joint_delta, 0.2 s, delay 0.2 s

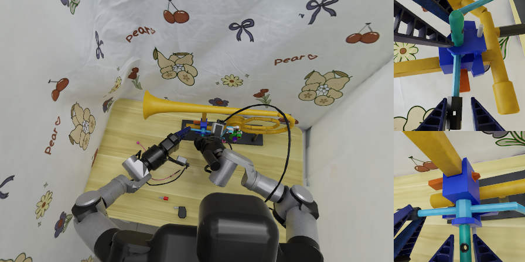R joints -54 -23 51 -101 -14 72 -9, 492 48 183, 71 28 -65, 1 -92 -39, 22. L joints -34 48 -55 -73 -146 32 -13, 525 115 181, 70 -71 -5, 3 10 -99, 28. Camera 20 56 1292, 41 2 -91, 7 -100 1

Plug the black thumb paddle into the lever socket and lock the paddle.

R506485496452494534505500 L541542512451505510508501
